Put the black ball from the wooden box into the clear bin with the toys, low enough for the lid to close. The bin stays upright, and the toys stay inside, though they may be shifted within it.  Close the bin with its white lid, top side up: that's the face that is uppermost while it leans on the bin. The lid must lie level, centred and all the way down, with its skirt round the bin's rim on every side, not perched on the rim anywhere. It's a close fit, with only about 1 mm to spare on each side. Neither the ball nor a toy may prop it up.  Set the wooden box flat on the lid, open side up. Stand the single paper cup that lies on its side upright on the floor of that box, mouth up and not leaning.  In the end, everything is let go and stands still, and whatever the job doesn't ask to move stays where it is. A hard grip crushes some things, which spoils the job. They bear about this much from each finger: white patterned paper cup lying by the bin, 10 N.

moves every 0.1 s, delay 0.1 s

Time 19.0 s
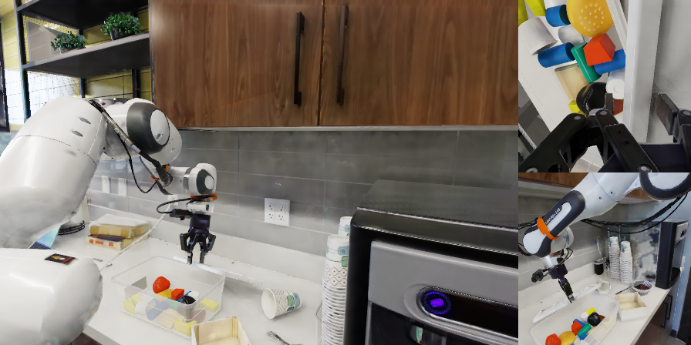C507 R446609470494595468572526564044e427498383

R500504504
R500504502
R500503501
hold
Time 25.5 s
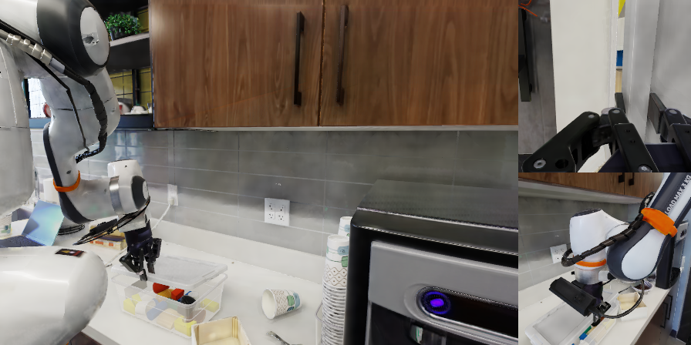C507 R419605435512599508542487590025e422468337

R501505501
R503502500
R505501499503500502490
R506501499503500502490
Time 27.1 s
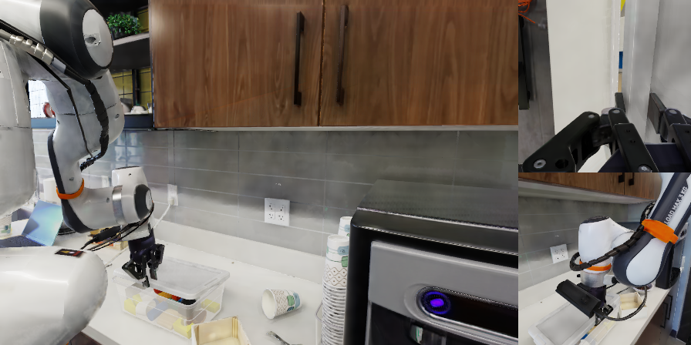C507 R421608434509599511543486589025e422469339

R500500495502499503490
R500500495502499503490
R501499496501499502490
R501498497
R500497497
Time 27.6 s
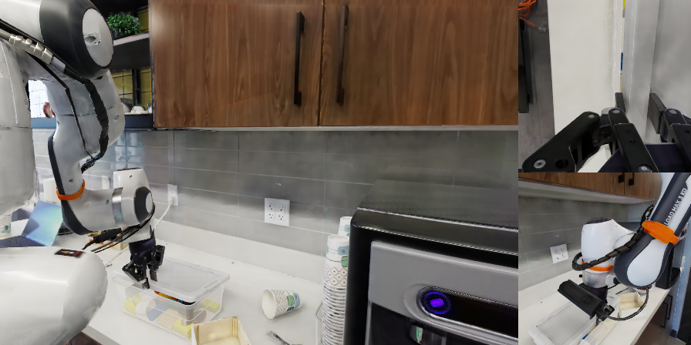C507 R421609434507599512543486589025e422469338

R499497498
R499497499
R499498500
hold
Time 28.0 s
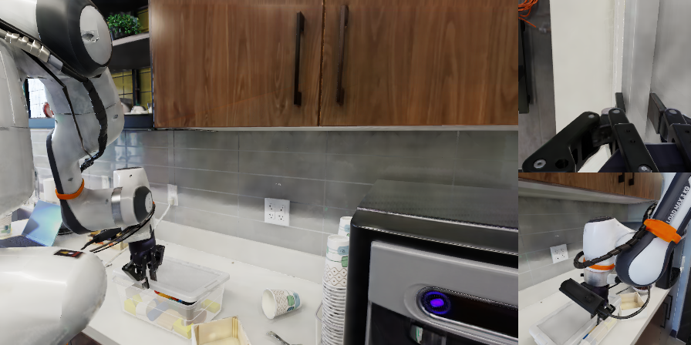C507 R421608433506599513543486589025e423468337

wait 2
R498502497
R496503493500500500490
R496505492501500499490
R496506492503500499490
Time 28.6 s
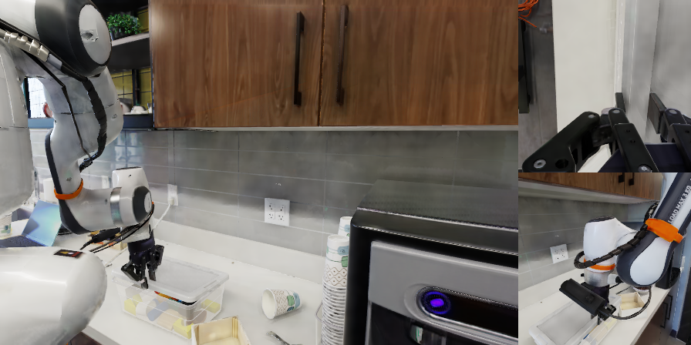C507 R420608432506599513542486589025e423468337

R497508494504500498490
R498510494505501498490
R499510496504501498490
R499511498504501498490
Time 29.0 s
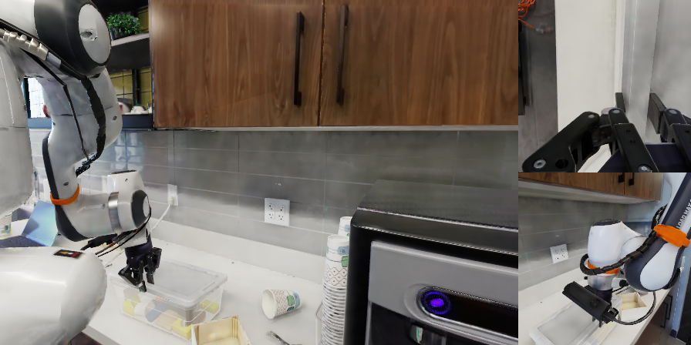C507 R420610430507598516541482589025e423468336

R499509499503502498490
R499507500
R499506501
R499506502
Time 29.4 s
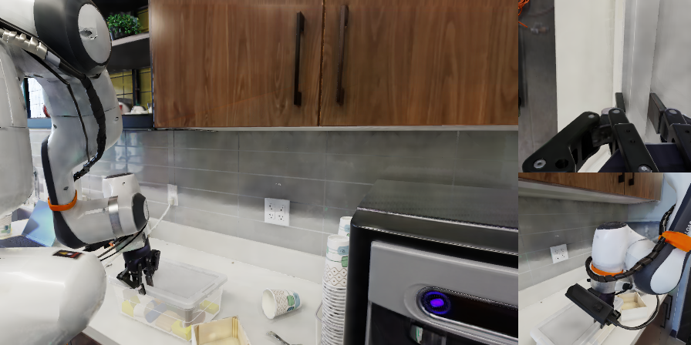C507 R420611430508598518541480589025e423468337

R499505502
R499505502
R500505502
R500504502
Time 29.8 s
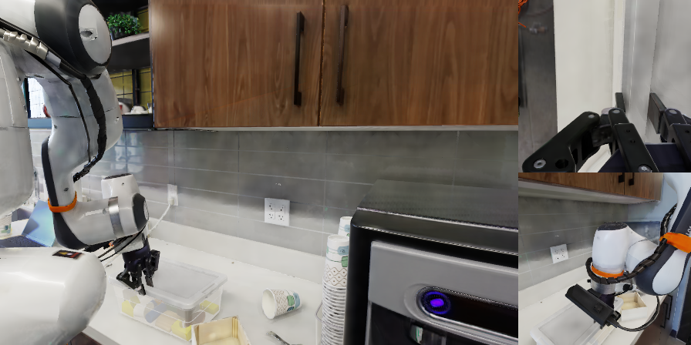C507 R420611430509598519542479589025e423468337

R500503501
R500502501
hold
hold
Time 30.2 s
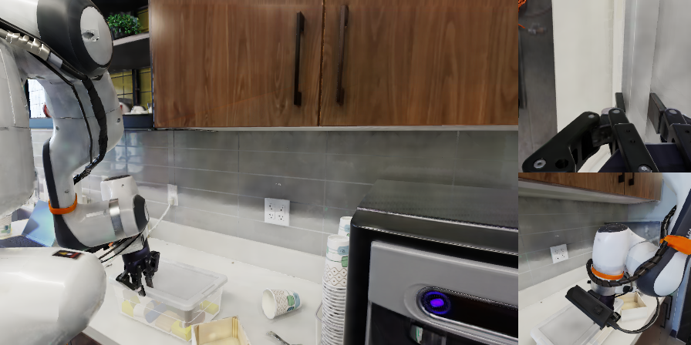C507 R419612430509598519542479588025e423468338

hold
R500501501499500500519
R500501501499500500519
R500501501499500500519
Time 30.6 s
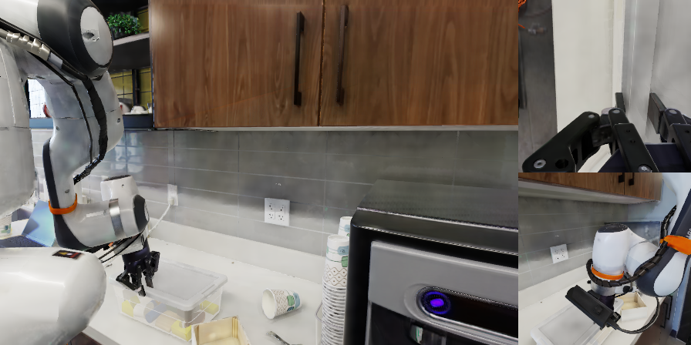C507 R420612430509598519542479588029e423468338

R500500502500500500511
R500498502
R500498501
R500498500
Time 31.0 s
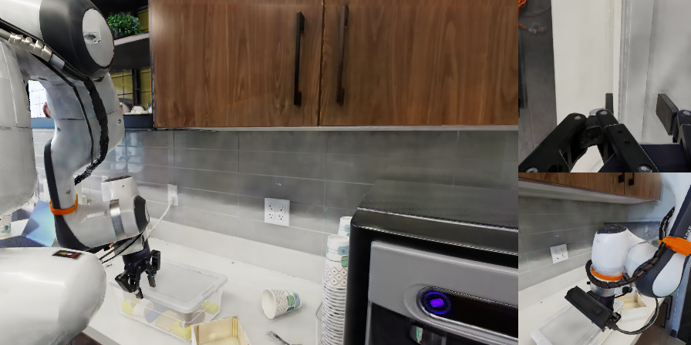C507 R420613430509598519542479588043e423469338

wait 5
R498487499
R495475498
R503467494499503501500
R512462490497506501500
R536467483496511502500
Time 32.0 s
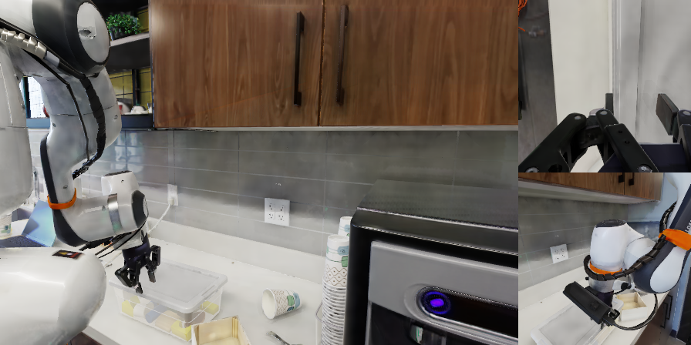C507 R420607431509598518547480586043e423468334

R556475479495515502500
R575485474495518503492
R584493471494520504492
R586500469494520504495
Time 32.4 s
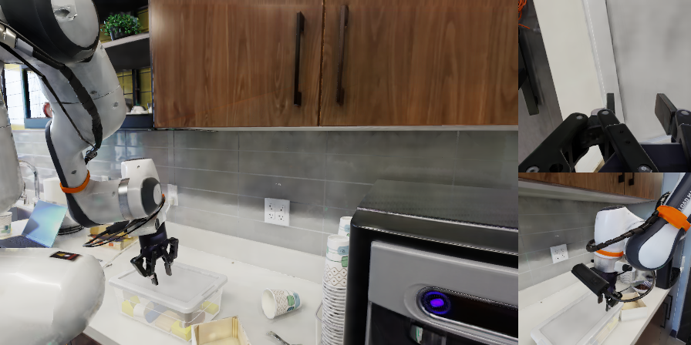C507 R436601427510599513560484578038e426467326

R584504469494520505500
R581508472495520505500
R580511475495519505500
R580518479495519505500
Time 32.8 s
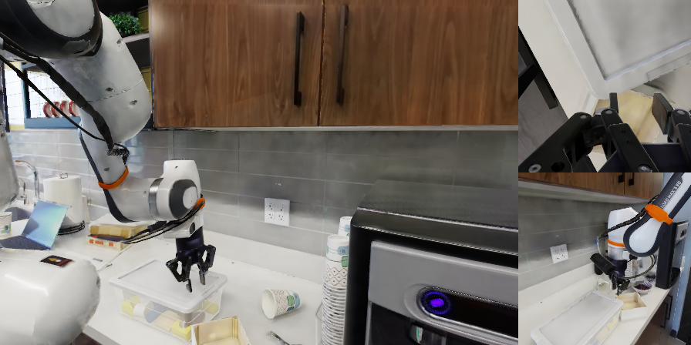C507 R462602418507599507577490562036e429467325

R581525480495519506500
R572534484495518506500
R563541488494516505500
R541543495495511503500
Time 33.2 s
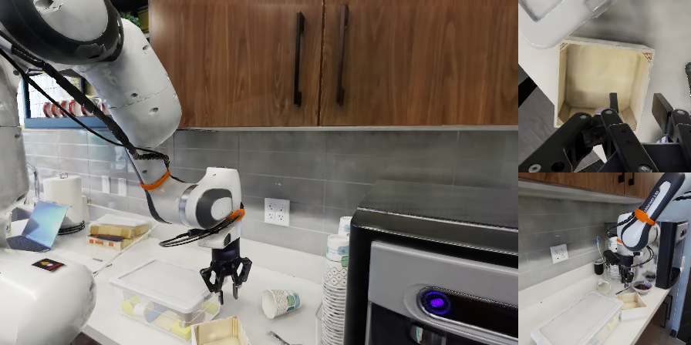C507 R484607411502600504590497544036e433468332

R524543501496507502500
R512532504498503500500
R507520504
R505509504
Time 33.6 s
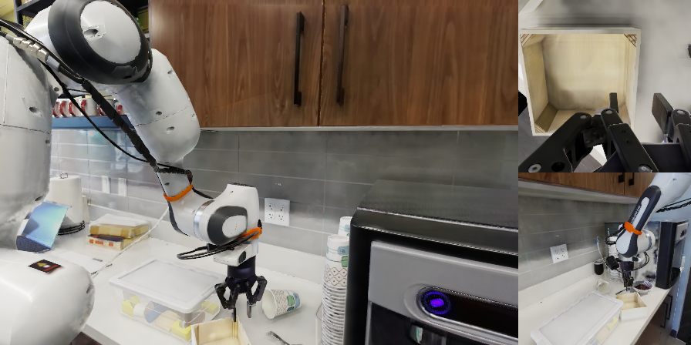C507 R491618409500600500594500535036e437472345

R504503504
R503500503
R502501502
R502502501
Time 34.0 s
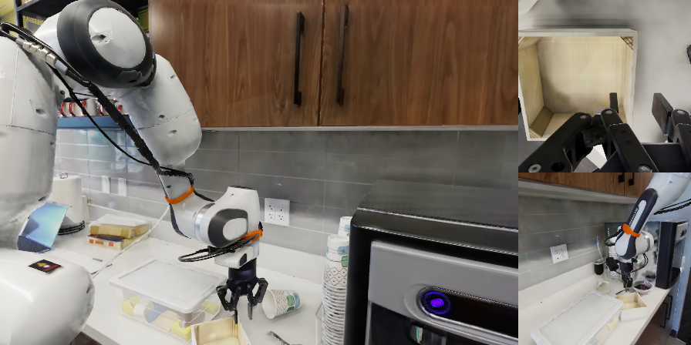C507 R492619410500600500593500536036e437473347

R501502500
R501502499
hold
hold
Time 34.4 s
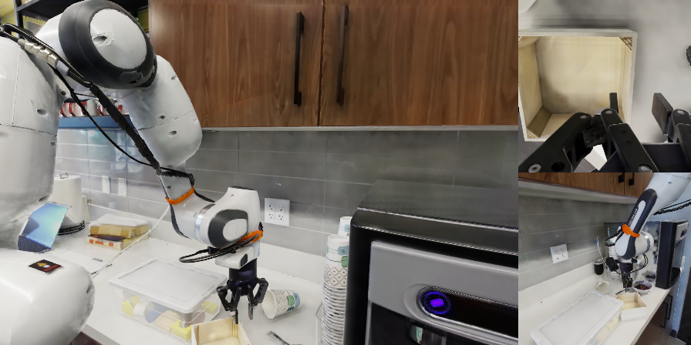C507 R492619410500600500593500536036e437473347

hold
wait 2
R501509500
R502519499
R502529499
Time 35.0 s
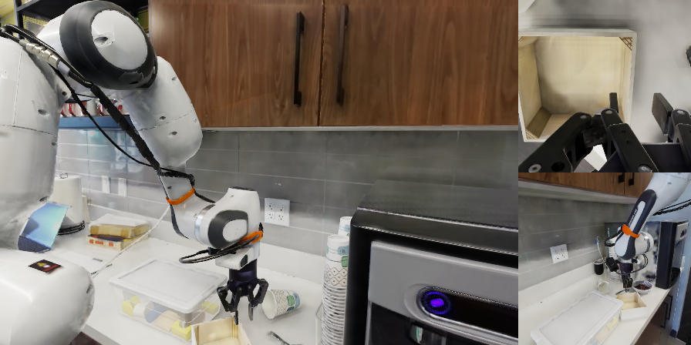C507 R492620411500600501593500536036e438474349

R501536499
R501534499
R501530500
R502519502
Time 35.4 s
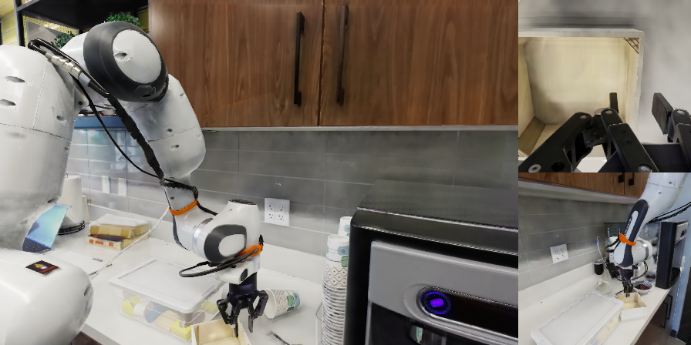C507 R492630410500600500593500536036e439477355

R502510502
R501503503
R500499502
R499499502500500501464
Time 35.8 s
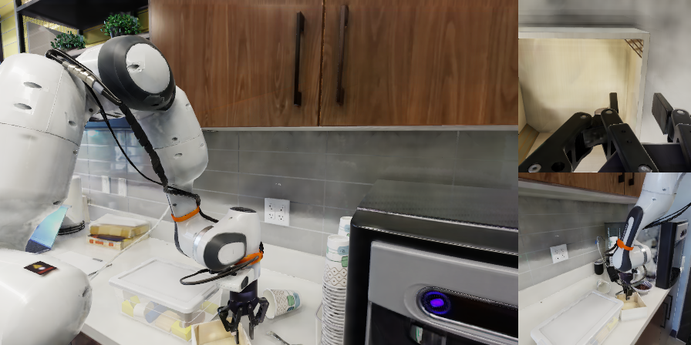C507 R493633410500600500593500536036e441479359

R499499501500500501464
R499499500500500501467
R499499500500500501477
R498499499500500501486
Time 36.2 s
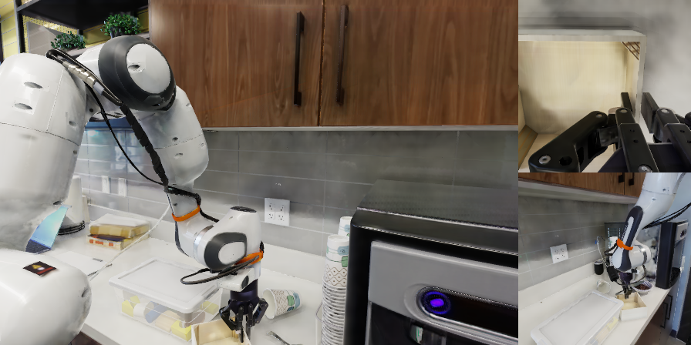C507 R493633410500600500593500536006e441479359

R498499499499500500494
R498499499499500500494
R498499499499500500494
hold
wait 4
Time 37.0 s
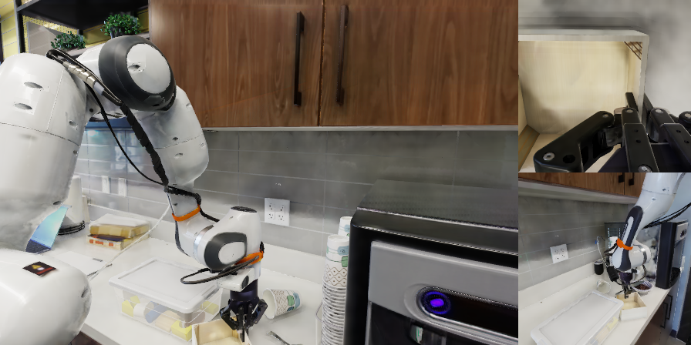C507 R493633410500600500593500536006e441479359

hold
hold
hold
hold
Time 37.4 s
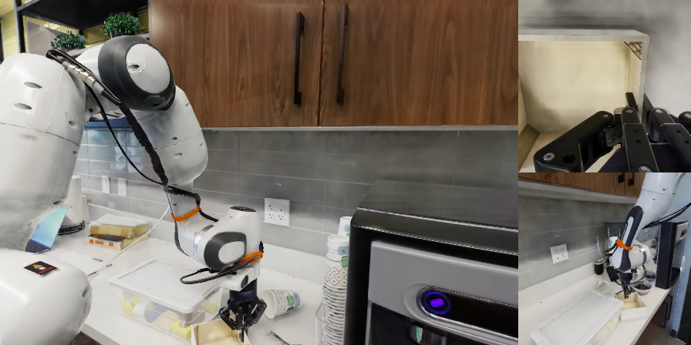C507 R492633410500600499593500537006e440479359

R510495495
R519490491
R522478490
R521467492
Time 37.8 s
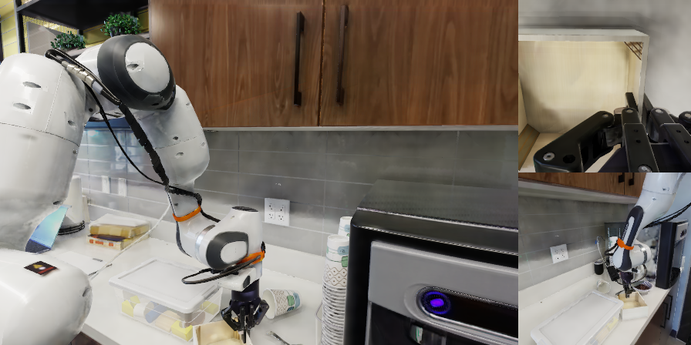C507 R496632408501600498593500535006e440478357

R513451497502498501494
R504440501502497501494
R499429504503494501494
R496422505503492501494
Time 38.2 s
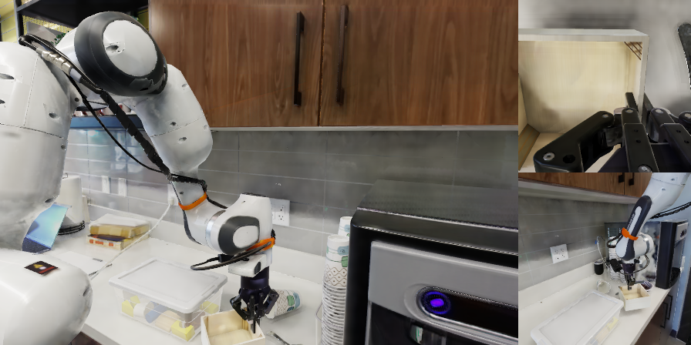C507 R500618406500600497592501538006e439473347

R490419512503488501494
R485419518503484501494
R468433535503481500494
R454446549502477500494
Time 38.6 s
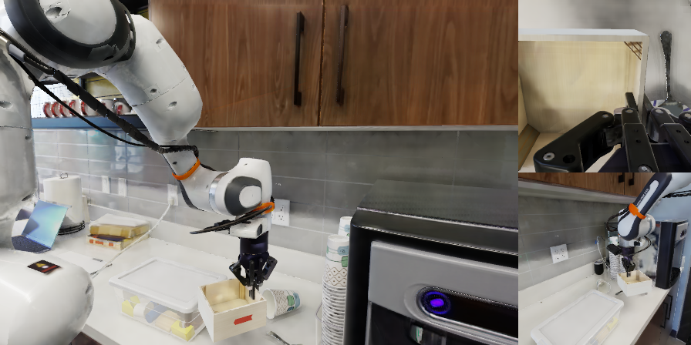C507 R498598409500600498588501548006e435469334

R442467559502476500494
R438481563501476500494
R438493563500477500494
R439500563500478501494
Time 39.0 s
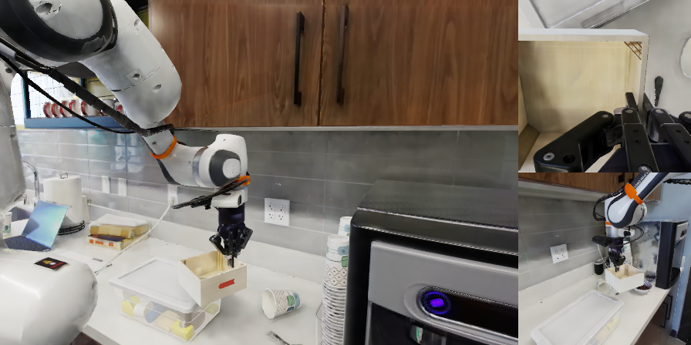C507 R478586426501600500574499567006e431467330

R440506565500480502495
R440510567500481502495
R439514568500482503495
R437517568500482503495
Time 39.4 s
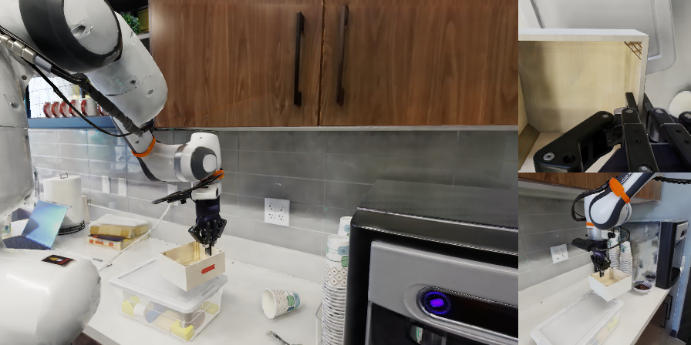C507 R460586442503600500561498579006e428469338

R441520564500483503494
R445523560500484503494
R460527547500486504495
R473531535500488504494
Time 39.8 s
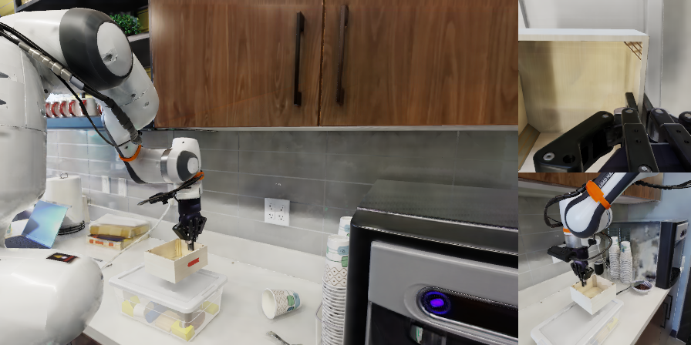C507 R446590455503600500551499586006e426472348

R485525524500492504494
R492518518501495504495
R493510516502496504494
R493506515503497504495
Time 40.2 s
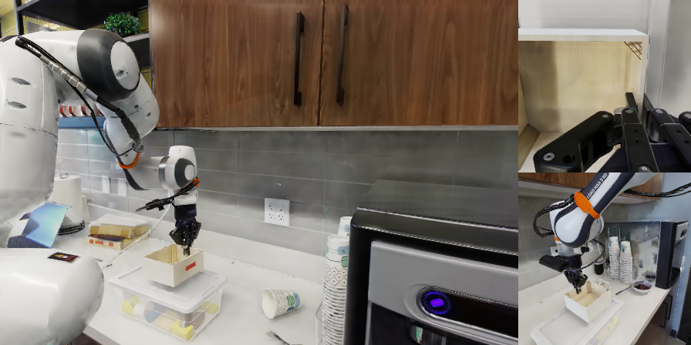C507 R442596459504600497546501589006e425475355

R493505514503497504494
R492505513503497504494
R494506511503497503494
R496505508502498502495
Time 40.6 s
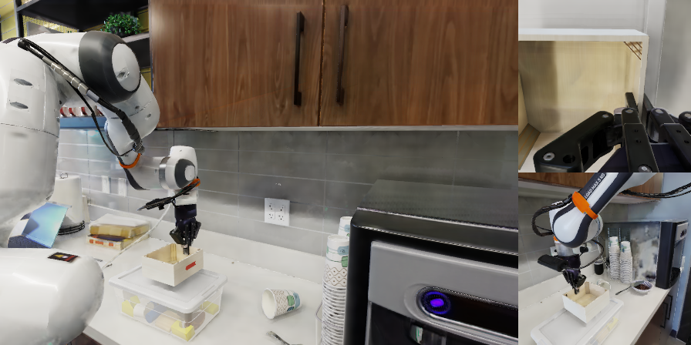C507 R441596461501600499544500590006e425475356

R498504504
R500501502
hold
hold
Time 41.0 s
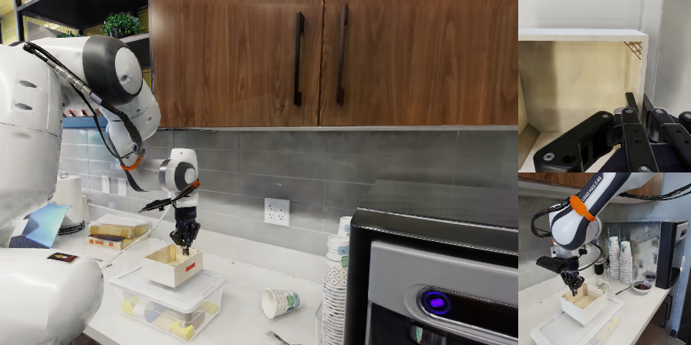C507 R441597462500600500543500590006e425476358

hold
R499499498
R499499498
R499499498
R500499498
R500499498
R500499498
R501508500
R501518501499500500495
R501523501
